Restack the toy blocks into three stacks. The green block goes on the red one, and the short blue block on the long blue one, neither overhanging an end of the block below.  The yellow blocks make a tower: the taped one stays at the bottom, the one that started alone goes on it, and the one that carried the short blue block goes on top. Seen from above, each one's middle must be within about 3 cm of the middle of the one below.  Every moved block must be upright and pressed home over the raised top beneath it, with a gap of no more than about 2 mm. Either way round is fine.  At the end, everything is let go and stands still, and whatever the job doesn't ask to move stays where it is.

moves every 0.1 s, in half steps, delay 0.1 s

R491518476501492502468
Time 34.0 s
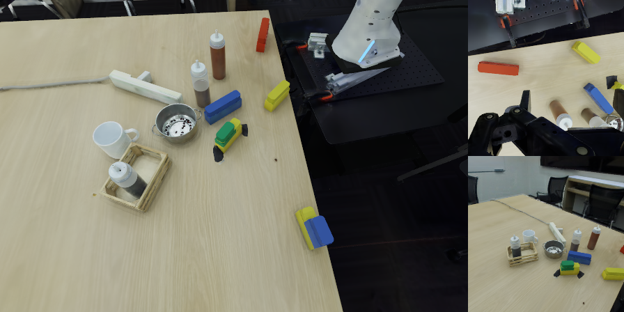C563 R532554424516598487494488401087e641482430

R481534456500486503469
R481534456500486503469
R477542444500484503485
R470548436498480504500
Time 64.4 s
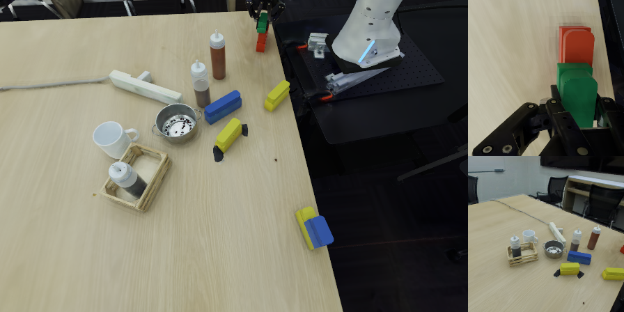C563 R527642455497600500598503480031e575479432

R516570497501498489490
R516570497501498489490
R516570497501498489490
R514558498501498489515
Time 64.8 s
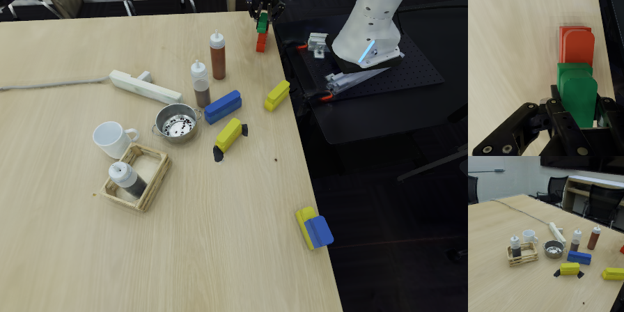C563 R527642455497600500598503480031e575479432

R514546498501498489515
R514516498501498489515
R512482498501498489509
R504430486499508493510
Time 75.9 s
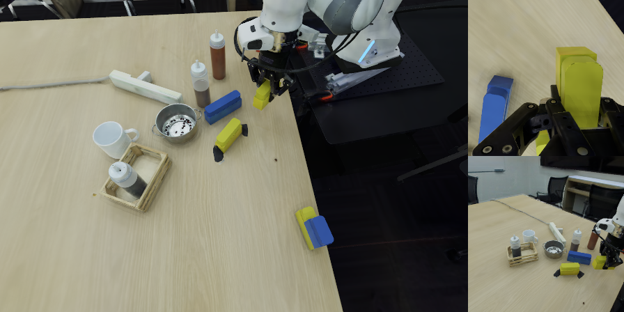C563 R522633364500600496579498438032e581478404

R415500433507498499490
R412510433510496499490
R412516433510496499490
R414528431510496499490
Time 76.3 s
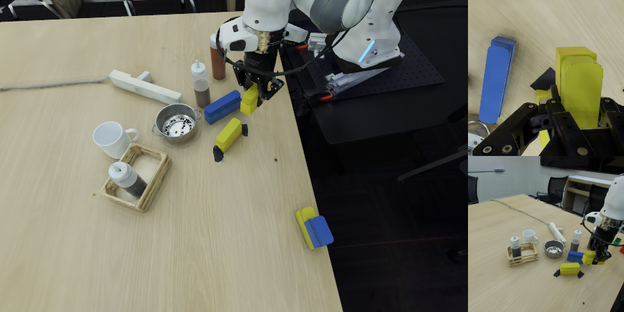C563 R512627354500600495580497440032e579479402

R419534437510496499490
R427540444512496498490
R444542458512498498490
R452548467510498499490
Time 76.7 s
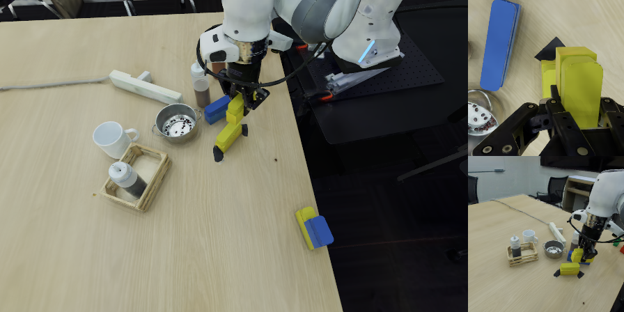C563 R503627346500600496581498441032e575482397

R460552474510498499490
R464554475509498498490
R466552479509498498490
R468550480509498498490
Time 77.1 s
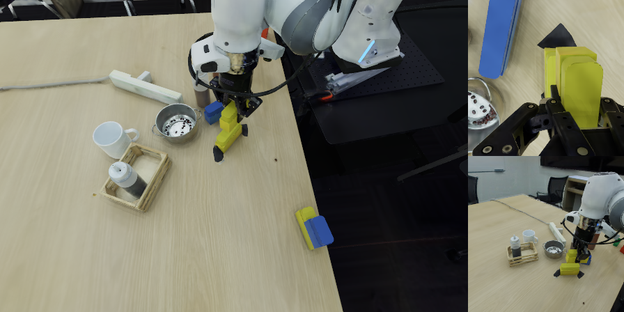C563 R500630343499600496581498442032e572485394

R473550486507500499490
R475552489507500499490
R479554491507500499490
R479552491507500499490
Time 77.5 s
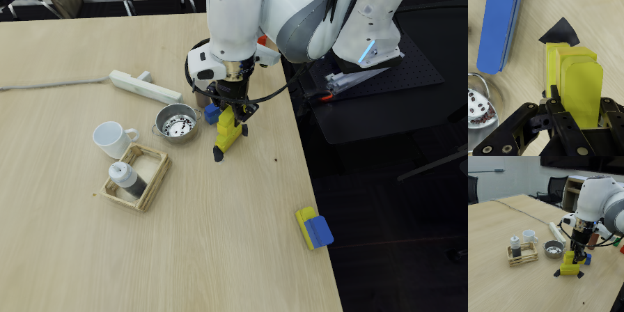C563 R499632342500600497581499442032e570487392

R479548491
R479544494
R479540494
R479536494
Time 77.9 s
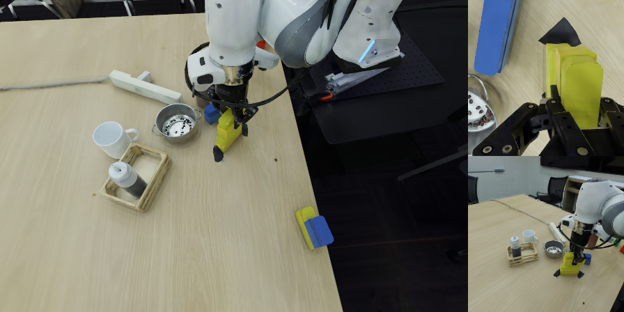C563 R499634342500600498582499442032e569488390

R481536493
R482536494
R485536497
R490532501
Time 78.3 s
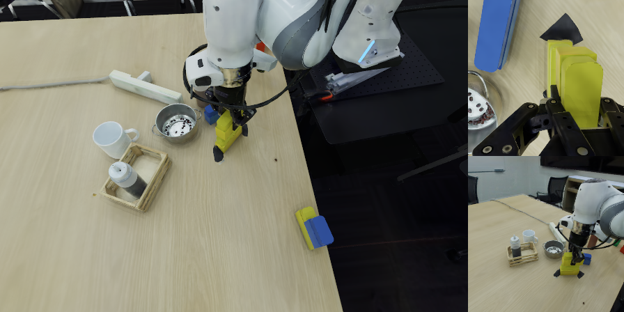C563 R497635340500600498582499442032e568489389

R493524504
R497514503
hold
R503494503
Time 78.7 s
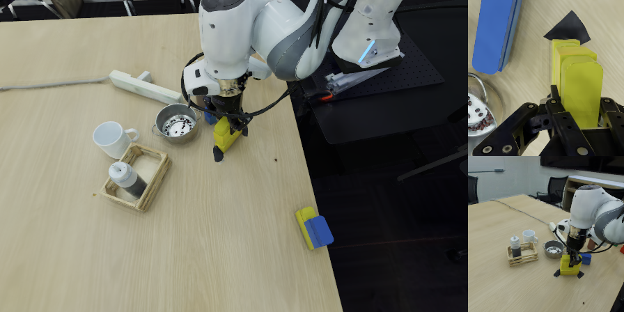C563 R496639341500600500581500442032e566492387

R504490502
R504490502
R505490503
R505490503
R505490503
R505492503
R505492503
R507496505
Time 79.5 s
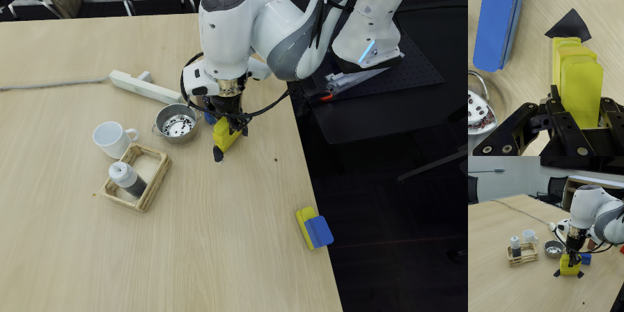C563 R496638340500600500581500442032e566492387

R508498506
R508500506
R507500505
R504500505
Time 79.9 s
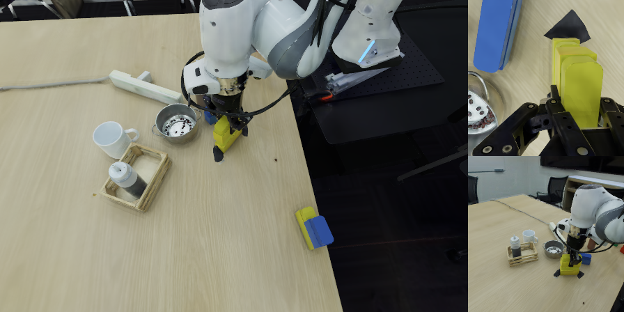C563 R496638341500600500581500442032e566491387

hold
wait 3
R499502498499500498490
R496504498
R497506497
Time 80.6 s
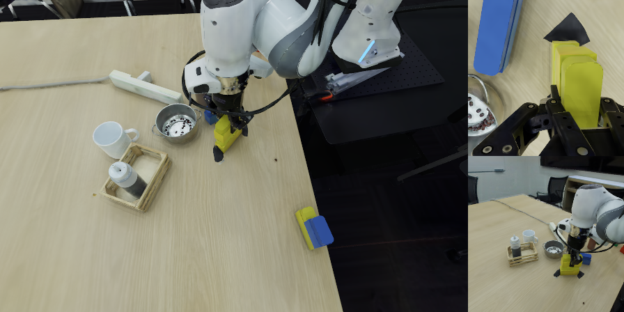C563 R497638341500600500581500442032e566491387

R497510497
R498514494
R498518494
R499522496
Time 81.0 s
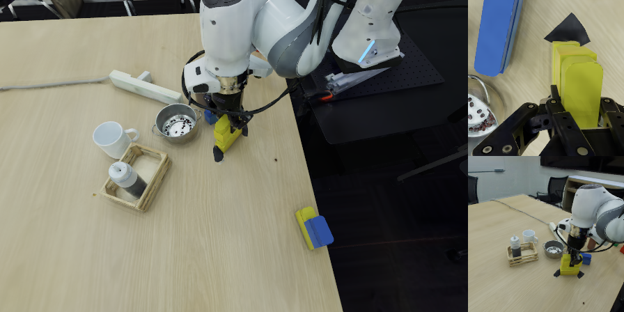C563 R497638341500600500581500442032e566491388

R497528497
R497532497
R495534497
R493538495
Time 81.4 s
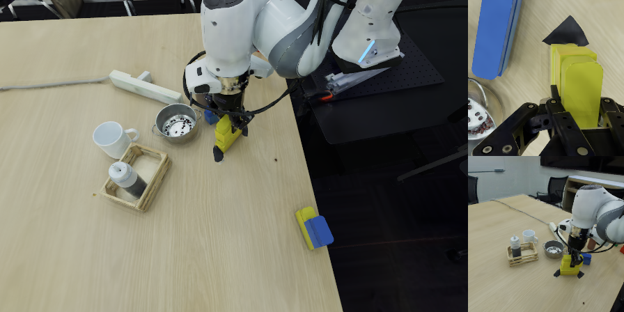C563 R498639342501600500581499442032e566491388

R492540494
R491542492
R491544492
R492546494
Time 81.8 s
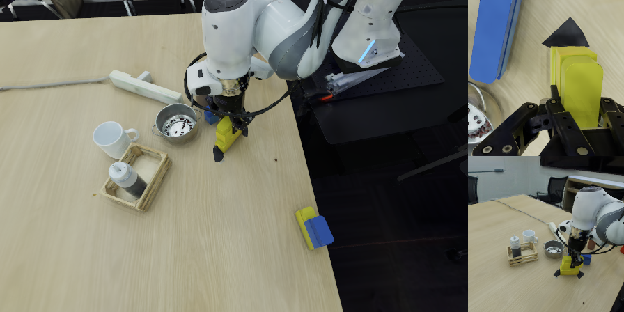C563 R498640342501600500581499441032e565492388

R492552494
R492558494
R492564494
R492564494
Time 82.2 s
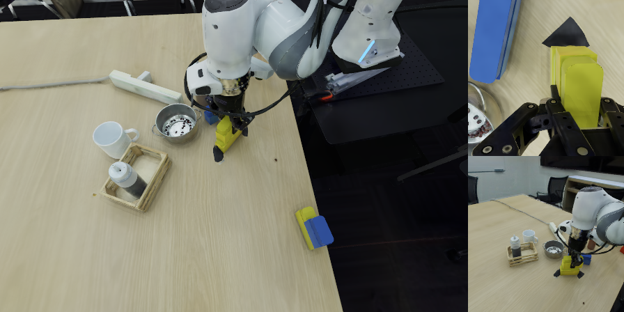C563 R498640342501600500581499441032e565492388

R493562495
R495562497
R495560497
R495548497499498498514
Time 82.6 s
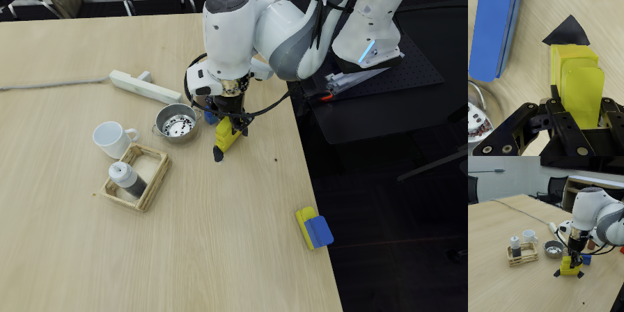C563 R497641341500600499581500442032e565492387

R496532498500498497514
R497498500502498496514
R497462500502498496510
R499414493500488497510
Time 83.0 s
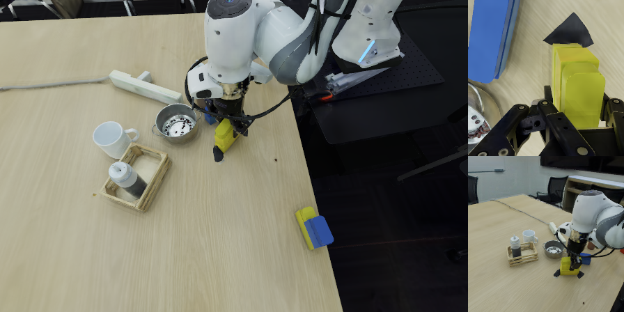C563 R497642341499600499581500442045e565492388

R505372491500480497510
R529364463500468497509
R552372441499460498500
R571414425499460498500
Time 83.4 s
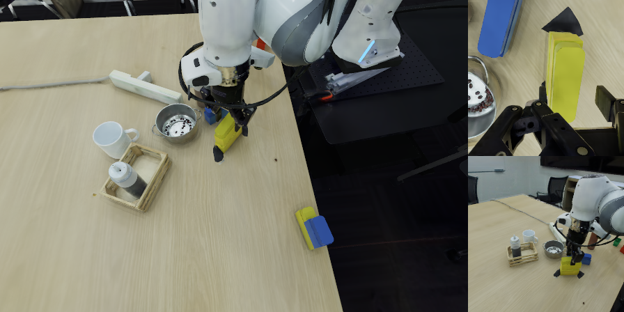C563 R498626336500600498587499451056e570487392

R577458420502464499500
R576490426503466497500
R552506454504474499500
R547510453504476499500
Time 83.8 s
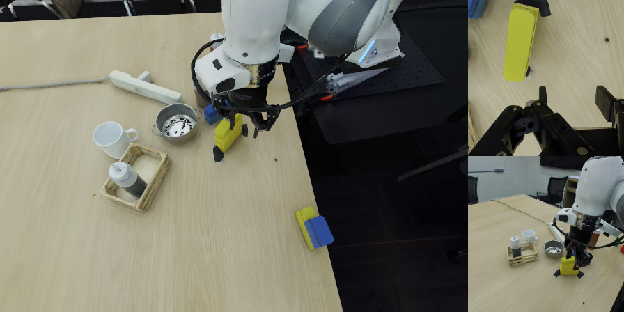C563 R509619323500600496594499466056e576483393

R544512450503474500500
R551516436502470499500
R539516447502476499500
R538520439503476500500
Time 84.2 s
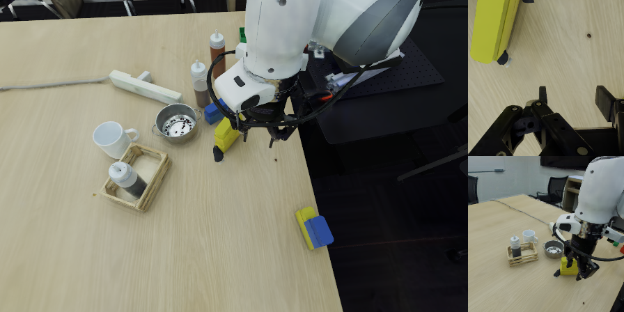C563 R517620317501600496597498477056e578484391

R536522431503474500500
R541524418501472502500
R530524430500476500500
R531526427500476500500
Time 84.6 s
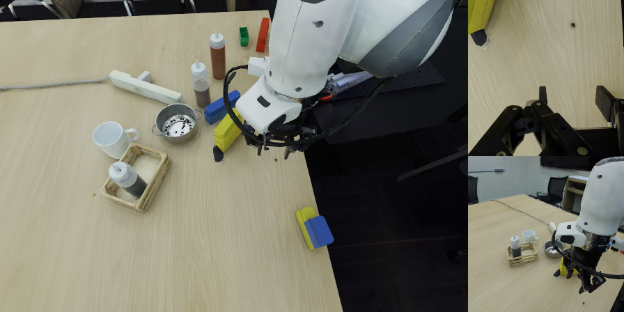C563 R525620308501600496599499487056e579485389

R532526423501474502500
R537526414501470502500
R531524427501476502500
R534526425500476500500
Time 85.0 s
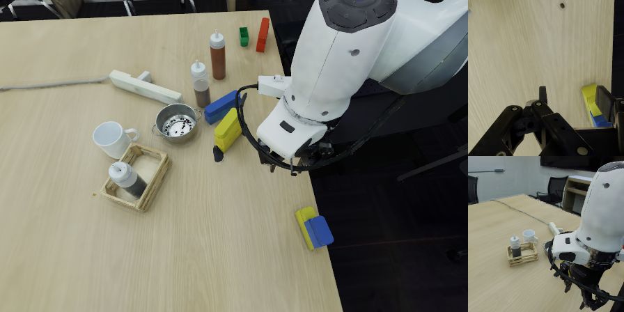C563 R531622299501600495600499499056e579487385

R535526424501474502500
R542526416501472502500
R532524429503478500500
R535528426502476499500
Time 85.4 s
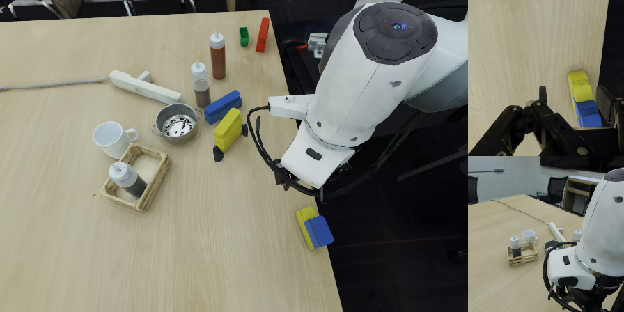C563 R538623290501600494600500510056e579489381

R533528431503476500500
R532528432504474499500
R525526445504480499500
R521528451504484499500
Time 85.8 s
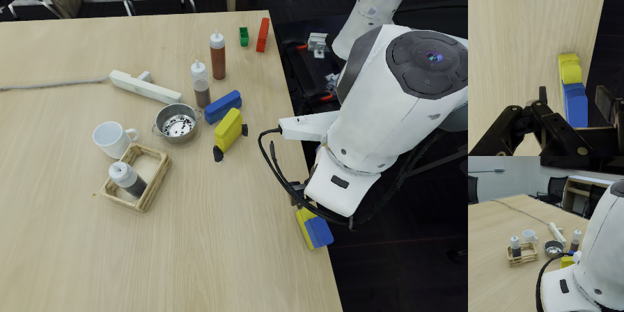C563 R543624282501600494598500519056e579492377

R517528457504486499500
R516526460504486499500
R516526463504486499500
R514524467504488499500
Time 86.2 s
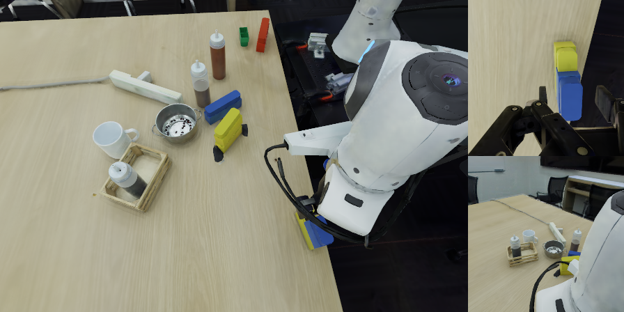C563 R546626277501600493597500524056e579494374

R509522474506490501500
R508524478506492501500
R508526478506494501500
R509528477504496499500
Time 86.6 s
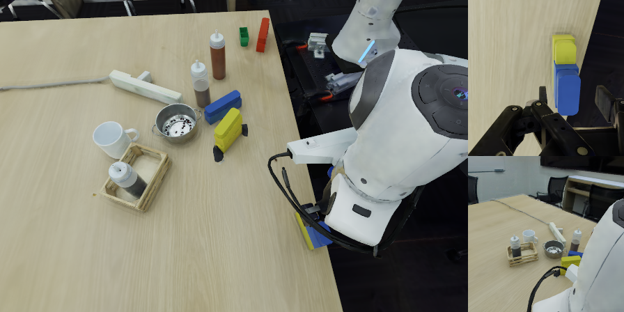C563 R547627275501600493596500526056e579495372

R509528477504496499500
R506526479
R504522483
R503520485
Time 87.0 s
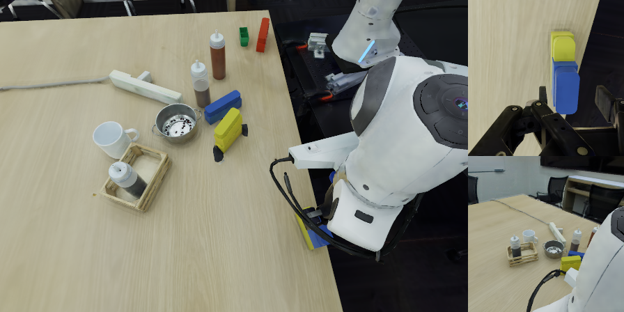C563 R548628274502600494596500527056e578496371

R501518486
R501518486
R503518487
R501518489
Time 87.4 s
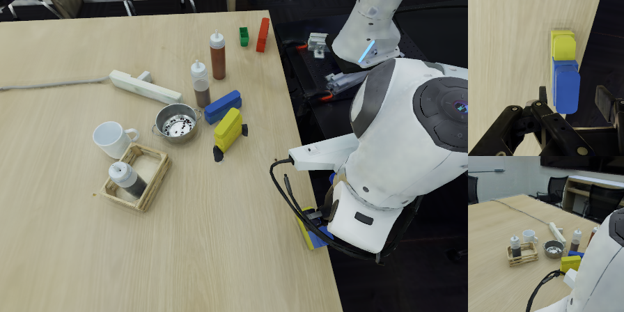C563 R549629273502600494596500527056e578497370

R499514493
R496506495
R494500499
R495496504
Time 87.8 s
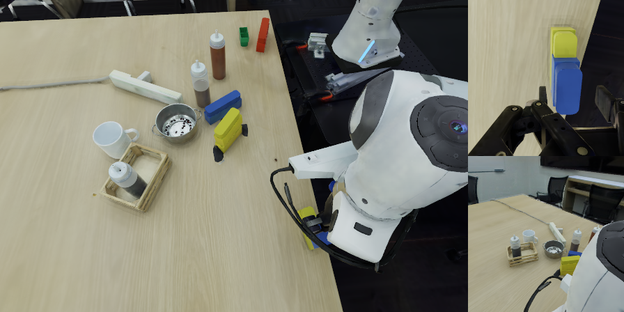C563 R549631272502600495596499528056e578499369

R498494504
R501496504
R502496506
R502496506
R502496506
R501496504
R501496504
R502518506507502502500
R504536505510502502500
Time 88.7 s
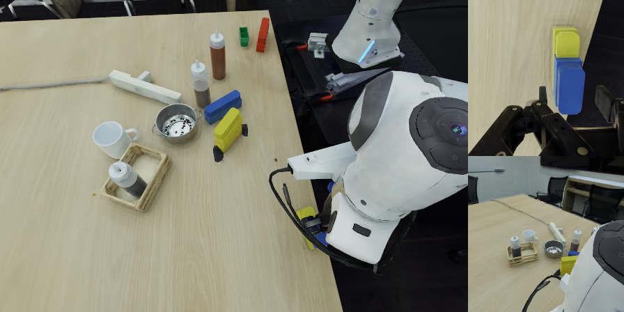C563 R548631272502600496596499528056e578499368

R503538500508504504500
R502546493504504502500
R500550487
R496548485
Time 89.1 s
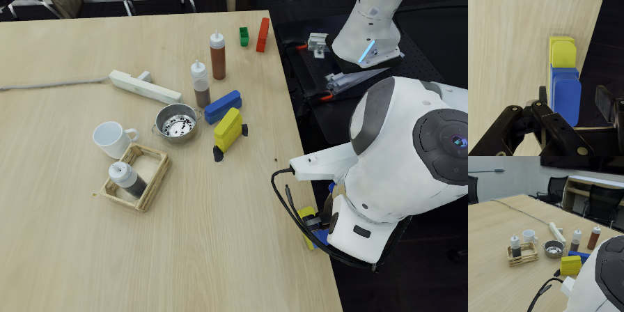C563 R550635275501600500596499529056e579501367

R493546482
R493536480498506501500
R495532478497506503500
R496530477496506501500
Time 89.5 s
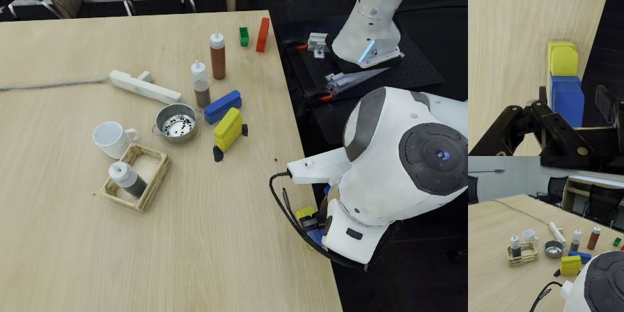C563 R549639275501600502596498529056e578503365

R498532478496506501500
R496530480496506501500
R496530480496506501500
R496528480496504501500
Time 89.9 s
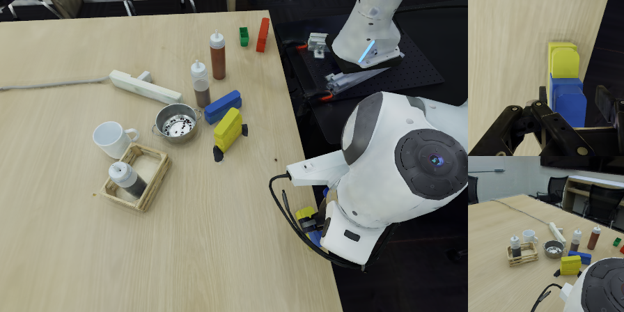C563 R549641275501600502596498529056e578504364

R496524480494504502500
R496522480494504502500
R496518480494504502500
R497518481496506501500
